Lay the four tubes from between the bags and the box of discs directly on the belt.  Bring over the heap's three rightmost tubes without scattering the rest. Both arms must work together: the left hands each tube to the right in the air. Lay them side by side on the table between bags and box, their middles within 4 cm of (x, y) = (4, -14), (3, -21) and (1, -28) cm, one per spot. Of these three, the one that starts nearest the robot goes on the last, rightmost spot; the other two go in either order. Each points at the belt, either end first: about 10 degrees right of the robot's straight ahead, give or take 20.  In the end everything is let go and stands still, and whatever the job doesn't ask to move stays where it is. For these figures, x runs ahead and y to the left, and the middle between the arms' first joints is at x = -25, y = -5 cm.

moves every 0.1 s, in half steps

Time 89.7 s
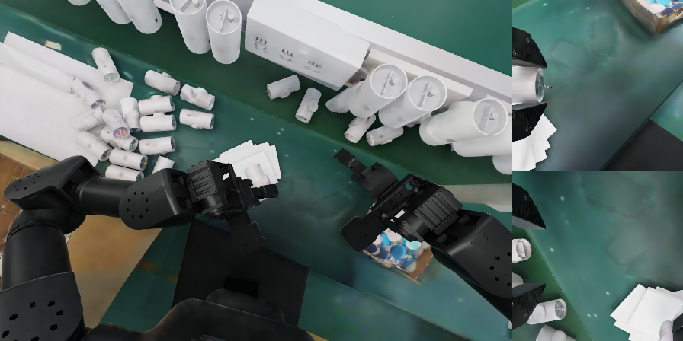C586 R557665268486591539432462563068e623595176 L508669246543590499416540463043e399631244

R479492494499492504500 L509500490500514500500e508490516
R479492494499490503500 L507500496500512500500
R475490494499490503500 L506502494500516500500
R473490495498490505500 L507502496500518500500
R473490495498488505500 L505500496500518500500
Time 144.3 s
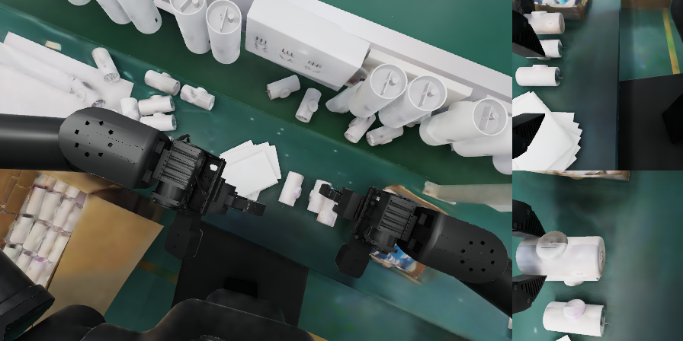C586 R554672250499598519407492535043e621599185 L497651243544588483418547532070e390582259

R534500495
R532502493
R532502495
R534502495499502498490
R530502494
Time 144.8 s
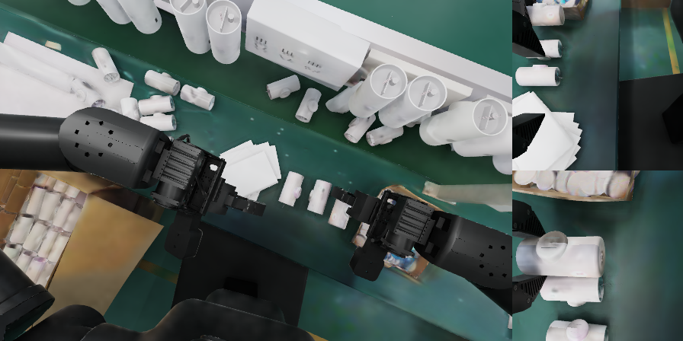C586 R561673248500598519407493536043e623594180 L497651243544588483418547532070e390582259

R522512497
R518520498
R516524497
R516522497
R514520497
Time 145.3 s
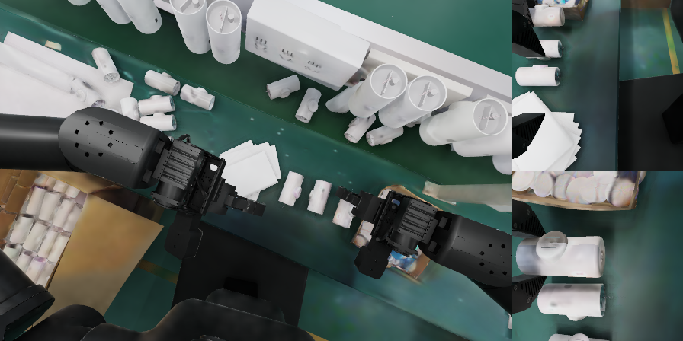C586 R565677248500598519407493536043e624593178 L497651243544588483418547532070e390582259

R514518497
R507512496
R505512496
R502516499
R502516499
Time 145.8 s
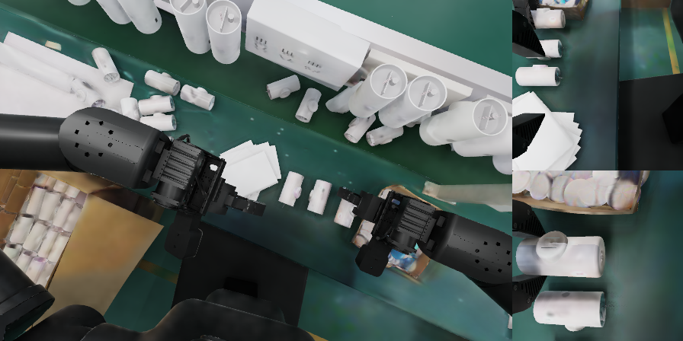C586 R567680248500598519407494536043e624594178 L497651243544588483418547532070e390582259

R498514501
R498514501
R498512501
R499510498
R500510500
